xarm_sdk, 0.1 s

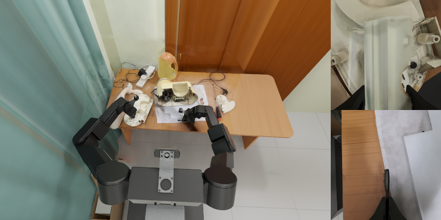R 521 -102 41, 5 54 -84, 99 -11 -2, 4. L 537 262 93, 19 -15 -97, -60 -80 1, 44. Camera -139 -5 1194, 54 3 -84, 4 -100 0
right.set_servo_cartesian([521.2, -102.0, 40.5, -178.7, -32.8, 82.8])
right.set_gripper_position(32)
left.set_servo_cartesian([536.8, 262.5, 93.0, 179.4, -14.1, -36.8])
left.set_gripper_position(373)

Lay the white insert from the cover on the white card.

right.set_servo_cartesian([508.6, -97.7, 40.0, -180.4, -34.9, 84.2])
right.set_gripper_position(0)
left.set_servo_cartesian([547.8, 234.1, 117.3, 179.7, -16.4, -39.6])
left.set_gripper_position(325)
